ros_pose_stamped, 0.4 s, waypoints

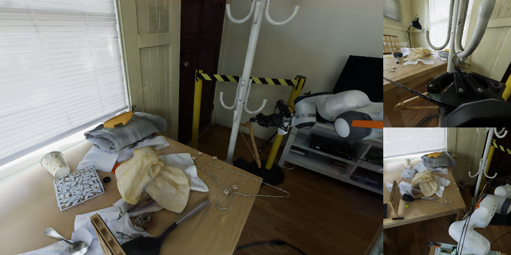R 762 -151 131, 46 89 0, 89 -46 9, 4. Camera 146 672 642, 72 -47 -52, -52 -85 5
pose: {position: {x: 0.7622, y: -0.1507, z: 0.1313}, orientation: {x: -0.586, y: -0.396, z: -0.620, w: 0.340}}
gripper: {position: 0.0040}

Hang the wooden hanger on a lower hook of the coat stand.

pose: {position: {x: 0.7619, y: -0.1510, z: 0.1314}, orientation: {x: -0.586, y: -0.396, z: -0.620, w: 0.340}}
gripper: {position: 0.0245}
